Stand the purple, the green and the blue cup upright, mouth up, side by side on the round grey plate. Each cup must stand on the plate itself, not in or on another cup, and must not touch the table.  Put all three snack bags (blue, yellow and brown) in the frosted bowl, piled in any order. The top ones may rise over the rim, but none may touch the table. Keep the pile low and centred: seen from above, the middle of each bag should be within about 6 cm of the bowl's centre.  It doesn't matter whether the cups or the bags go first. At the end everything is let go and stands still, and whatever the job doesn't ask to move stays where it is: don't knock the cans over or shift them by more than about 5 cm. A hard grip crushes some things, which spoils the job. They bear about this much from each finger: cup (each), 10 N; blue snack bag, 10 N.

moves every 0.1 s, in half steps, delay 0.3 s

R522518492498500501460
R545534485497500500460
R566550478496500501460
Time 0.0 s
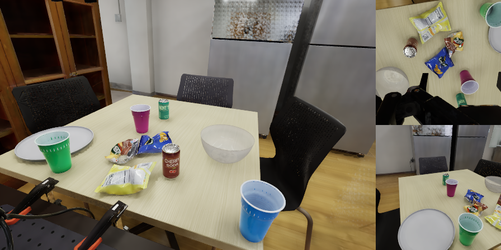C526 R445492354505598520410496544087e404433226

R583560474497498500461
R589564474496498498471
R565546481497498497479
R565544481497498497488
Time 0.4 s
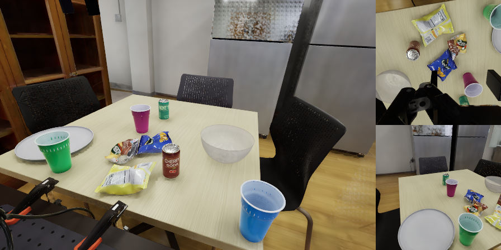C526 R450496352504598518411495545061e404433227

R567546480497496497500
R579552475
R564542480
R566544478496498498500
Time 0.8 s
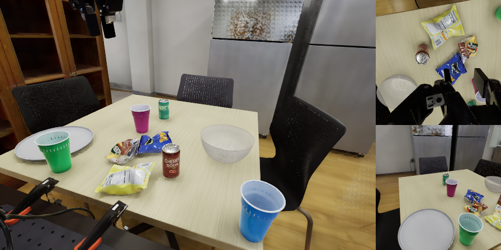C526 R459504349503599517411495546035e404431230

R568548479
R580554477496496498500
R564544480
R566546478496496498500
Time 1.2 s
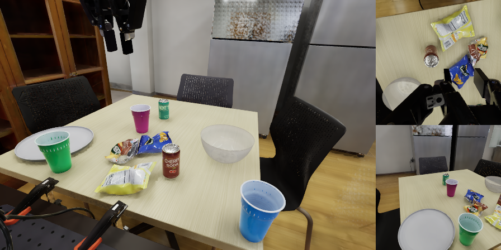C526 R468510346503599516411495546035e405428233

R570548477495496497500
R580554474495498497500
R564542480
R566546478
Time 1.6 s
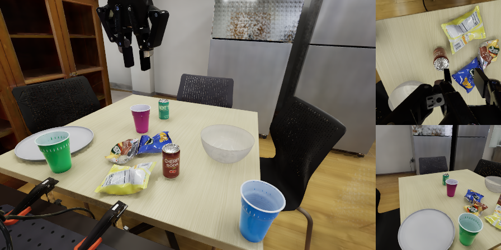C526 R476517343502599514411495545035e408425238

R571548479496496498500
R583552474493496498500
R568540479494496500500
R573540477493496498500
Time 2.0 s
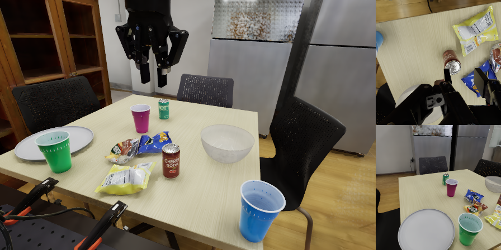C526 R484524340502599513411496546035e411421244

R578544478495496497500
R589550474495496497500
R571538479495496497500
R574542476493498498500
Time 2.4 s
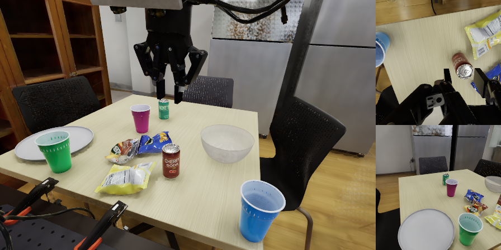C526 R492531338501599511411496546035e416418251

R578544478493496498500
R587552476493496498500
R570540480494498500500
R571544484
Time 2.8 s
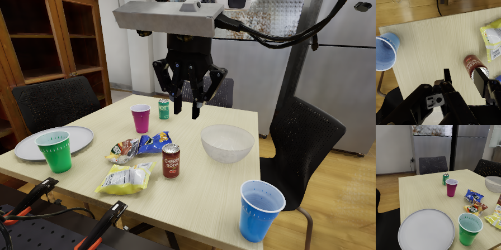C526 R501538334501600510411497546035e423416259

R573546487496498501500
R581552487
R565540490
R569544488494496500500
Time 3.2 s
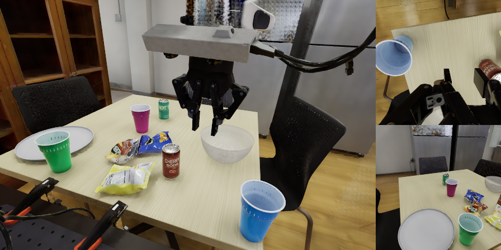C526 R510545330502600507411498546035e429415267

R572548489494496500500
R582554485
R569542488
R572548486493498498500
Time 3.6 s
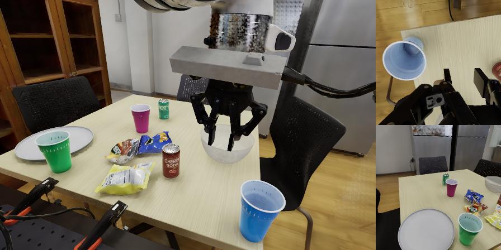C526 R518551328501600505411498545035e436415278

R574550485492498499500
R578554484494498500500
R569546483494498500500
R561546485
